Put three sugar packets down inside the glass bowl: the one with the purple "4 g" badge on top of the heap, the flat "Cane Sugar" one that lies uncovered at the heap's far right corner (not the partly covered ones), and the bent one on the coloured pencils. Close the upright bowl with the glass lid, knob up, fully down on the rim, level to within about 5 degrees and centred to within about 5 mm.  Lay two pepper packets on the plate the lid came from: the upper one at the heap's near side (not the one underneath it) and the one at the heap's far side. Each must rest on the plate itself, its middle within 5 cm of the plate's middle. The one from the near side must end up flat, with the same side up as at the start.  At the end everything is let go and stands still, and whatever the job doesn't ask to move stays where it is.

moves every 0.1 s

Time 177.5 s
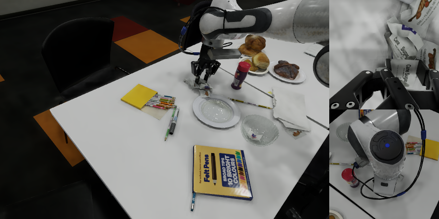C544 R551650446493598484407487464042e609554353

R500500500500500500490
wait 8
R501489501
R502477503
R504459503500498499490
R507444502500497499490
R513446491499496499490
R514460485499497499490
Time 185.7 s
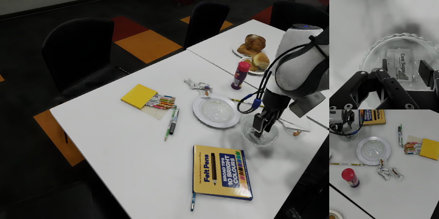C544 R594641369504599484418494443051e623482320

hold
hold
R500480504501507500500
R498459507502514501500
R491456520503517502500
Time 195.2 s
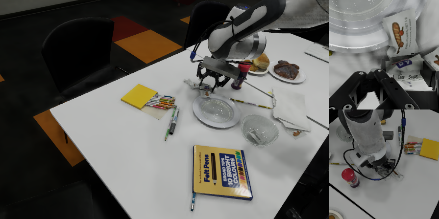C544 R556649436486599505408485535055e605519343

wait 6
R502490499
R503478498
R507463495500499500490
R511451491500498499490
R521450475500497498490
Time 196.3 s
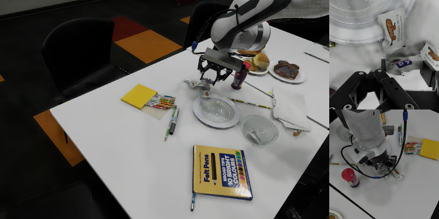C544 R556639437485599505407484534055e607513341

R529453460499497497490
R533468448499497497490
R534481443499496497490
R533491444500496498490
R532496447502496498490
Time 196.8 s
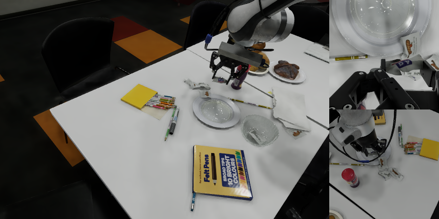C544 R565629422487599502406488533055e612497332

R532497449502496498490
R530496451503496498490
R530494452503496499490
R530493453503496499490
R530493454503496499490
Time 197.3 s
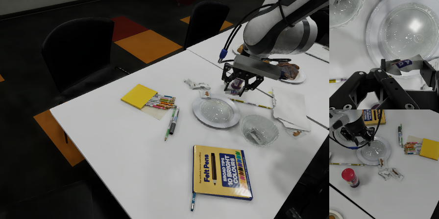C544 R573629405489599500405490530055e616488324

R530493454503496499490
R530493454503495499490
R530492455503495499490
R530492455503496499490
R530492455503496499490
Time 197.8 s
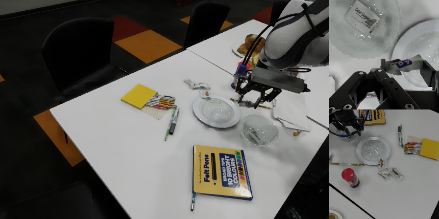C544 R582628390491600499404492527055e621481316

R529492456503496499490
R527501459503496500490
R525510462503497500490
R522516467503497500490
R515512478503498501490
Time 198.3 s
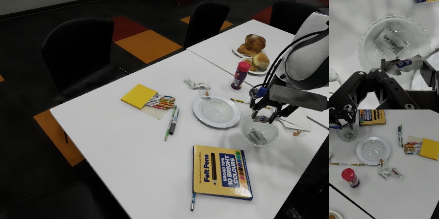C544 R591631374494600499403494524055e625477310

R508515489503499502490
R503516498503500502490
R503519503503500502490
R504521505
R505521506
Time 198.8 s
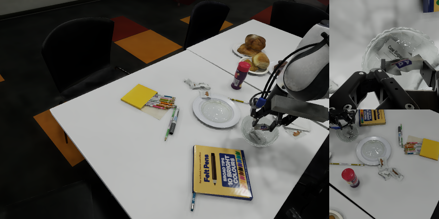C544 R592636370493600499403493523055e624478312

R505519507
R503517508
R503515509
R502514509
R503514509
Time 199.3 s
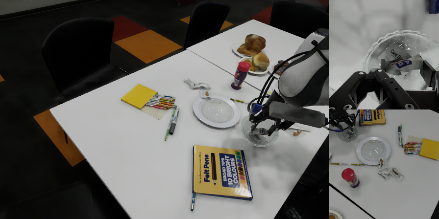C544 R592641370493600499403493523055e622480316

R503511509
R503508509
R503506510
R503505509
R503504509
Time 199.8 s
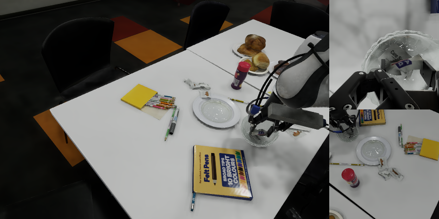C544 R592642370493600499403493523055e621482317

R504504509
R503504507
R502503505
R501502503
hold
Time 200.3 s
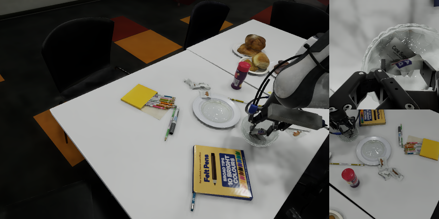C544 R593643372492600501403492523055e620483318

hold
hold
hold
hold
R501499499500500500514
R501499499500500500509
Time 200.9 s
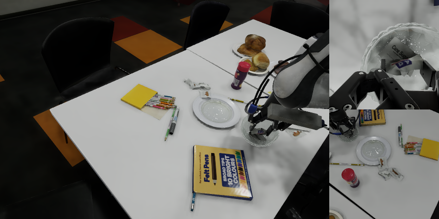C544 R593643372492600502403492523059e620483319

R501499499500500500509
hold
hold
hold
hold
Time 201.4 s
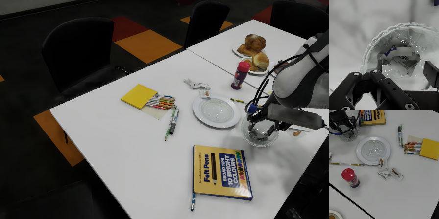C544 R593643372492600502403492523064e620482318

hold
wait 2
R500476499500498499500
R500452500500497498500
R487440509499496497500
R474436516498496497500
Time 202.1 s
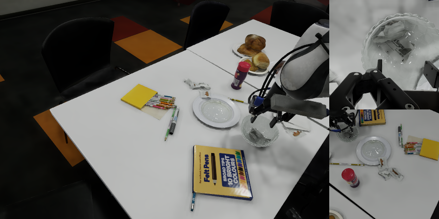C544 R592634376494600502402494518064e622479312

R466454522498497498500
R464475528498498497500
R466493532499499495500
R476504525499499495500
R475510528499499494500
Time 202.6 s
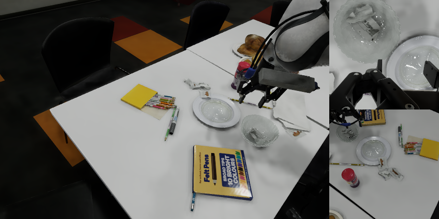C544 R579622384493600502401493514064e623477309

R473513531498499494500
R469512534498499494500
R473511530498499494500
R475511527499499494500
R478511523499500494500
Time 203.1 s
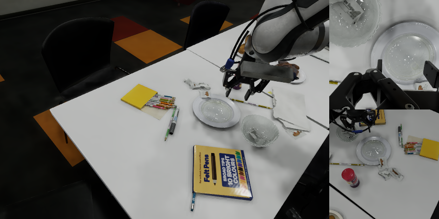C544 R570624394495600501401495511064e616482315

R480510520499500494500
R482510518499500495500
R485509515499500495500
R488509513499501495500
R490508511499501495500
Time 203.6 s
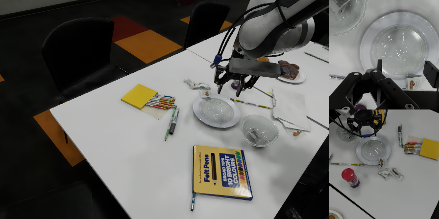C544 R565625399496600501401496509064e612486318

R491507510499501495500
R491507510499501495500
R491507509499501496500
R493507507499501496500
R495507505499501496500
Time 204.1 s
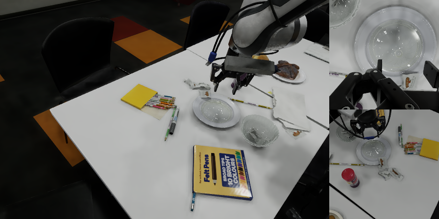C544 R562625401497600500400497509064e611488320

R497507503499501496500
R498506502499502496500
R499506502499502496500
R499506501499502496500
R499505502500501497500
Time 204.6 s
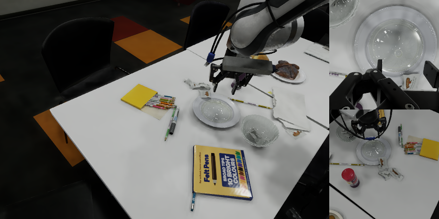C544 R562626402499600500400499509064e610489320

R499504502
R499502501
hold
hold
hold
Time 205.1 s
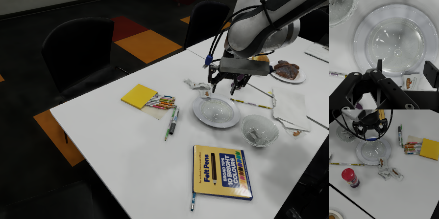C544 R561627402500600500400500510064e609490321

hold
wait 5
R501509498500500500472
R501517498500500500472
R501523498500500500475
R501521499500500500485
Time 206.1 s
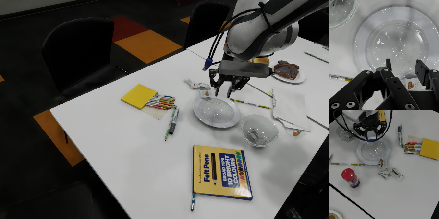C544 R562629401501600499400501510038e608491322

R499521501501500501494
R498519502
R497517503
R497516503
R497515503
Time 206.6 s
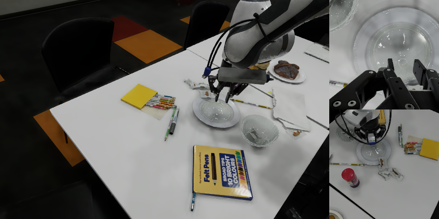C544 R562635400502600499400502510035e607493324

R497515503
R497515503
R497513503
R496510504
R496507504
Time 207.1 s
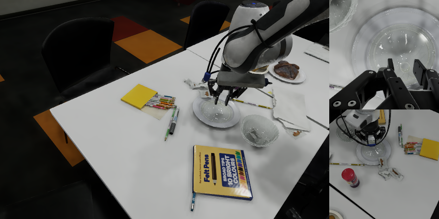C544 R563638400502600499400502509035e606494325

R496506504
R496505504
R496505504
R496505503
R497504502
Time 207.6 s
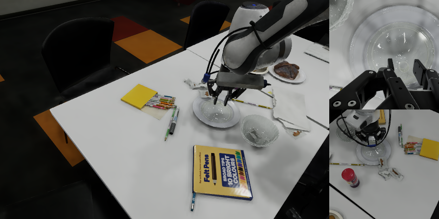C544 R562639401501600500401501511035e605495325

R498502502
hold
hold
hold
hold
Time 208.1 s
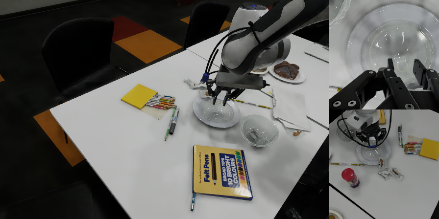C544 R561639401500600500400500510035e605496326

hold
hold
R501500499500500499464
R501500499500500499464
R501500499500500499468
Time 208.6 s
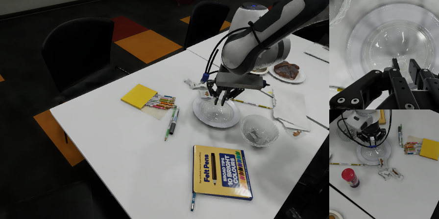C544 R561639401500600500400500510019e605496326

R501500499500500499477
R501500499500500499485
R501500499500500499485
R501500499500500499485
hold
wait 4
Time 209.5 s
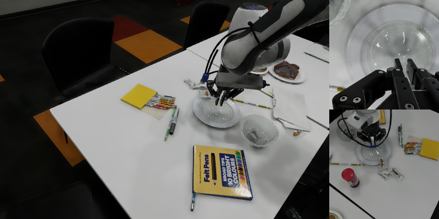C544 R561639401500600500400500509015e605496325

hold
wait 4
R501489500
R501477500
R502460499
R500444499
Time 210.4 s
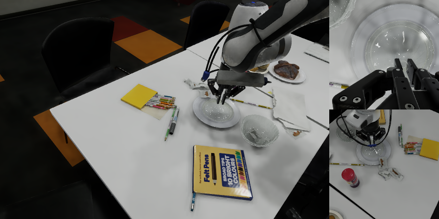C544 R562635401502600500400502509015e606494324

R508443489
R517449478
R524461471
R531475464
R534484460
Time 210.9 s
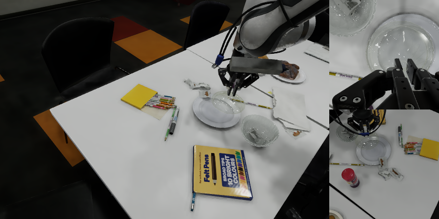C544 R569623396503600499401503510015e613484316

R534489460
R534490460502500503490
R533490461502500504490
R530489463503500504490
R522488472503499504490
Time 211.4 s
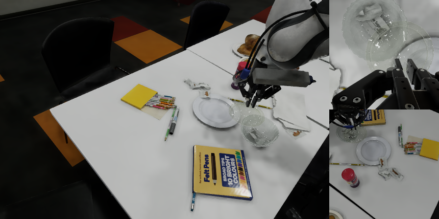C544 R582623383504600497401504511015e621478310

R518488476503499504490
R514489480503499504490
R513490483503499504490
R511490486504499503490
R509490488504499503490
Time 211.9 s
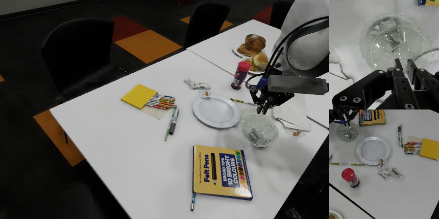C544 R589623376503600497401504510015e626475306

R507490491504500503490
R505490492503500504490
R505490493503500504490
R505491494503500504490
R504491494503500504490
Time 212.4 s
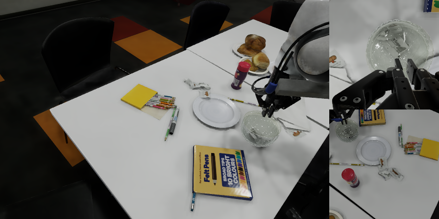C544 R592623373503600497401504511015e629474304

R502491497503499503490
R500491499504499503490
R499491501504499503490
R499491501504500504490
R498491501503500504490
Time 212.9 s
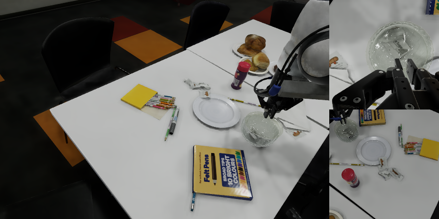C544 R592622372503600497401503510015e630473303

R498491502503500504490
R499492501502500503490
R499494500
R500497500
hold
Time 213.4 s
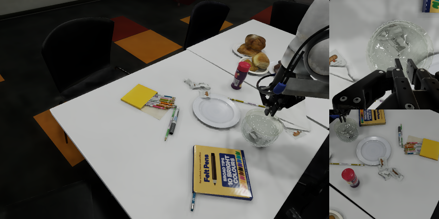C544 R592620372500600500401500511015e632472301

hold
R499502500
R498502500
R499502501
R499502501
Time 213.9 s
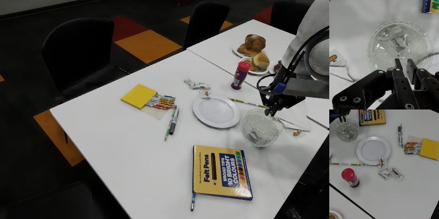C544 R592620372500600500401500510015e633472301

R499502501
R499502501
R499502501
R499502501
R499507501
R499510501
R500513502
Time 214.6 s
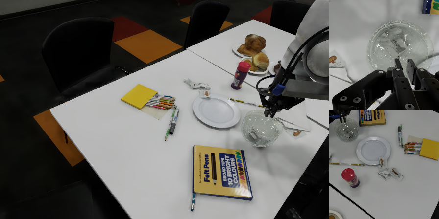C544 R592621372500600499401500510015e632472302

R500513502
R500512502
R499511502
R499511502
R499509502
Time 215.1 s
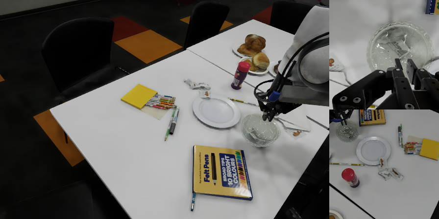C544 R592626372500600499401500510015e629474304

R499506502
R499503503
R499501502
R499500502
R499500502
hold
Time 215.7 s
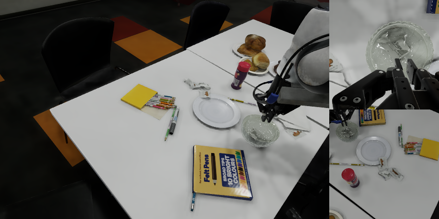C544 R592627372500600499401500510015e627474305

hold
hold
hold
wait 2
R500499499500500500531
R500499499500500500531
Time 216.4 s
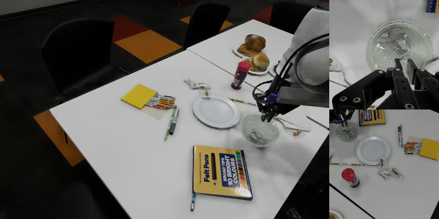C544 R592627372500600500401500510020e627475306

R500499499500500500530
R500500499500500500521
R501500499500500500512
hold
hold
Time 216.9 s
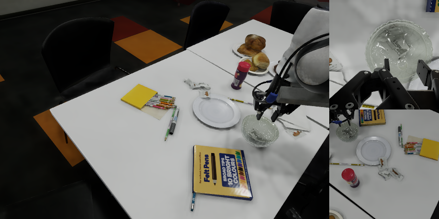C544 R592627372500600500401500510046e628474305

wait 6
R501490499
R500481499
R494474507500500499500
R489470515500500497500
R483479526500501497500
R478490534500502496500
